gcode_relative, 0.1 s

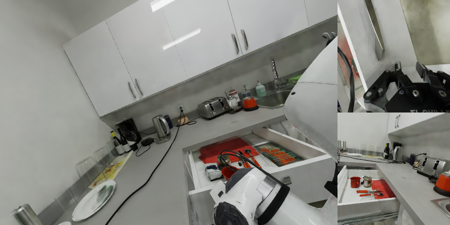R 587 295 -133, 23 -62 -75, -25 71 -66, 39. Camera 390 633 413, 77 -62 -14, -62 -68 -38

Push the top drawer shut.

G91 G1 X17.6 Y-19.2 Z0.0 A-1.7 B-1.3 C2.5 S40.0
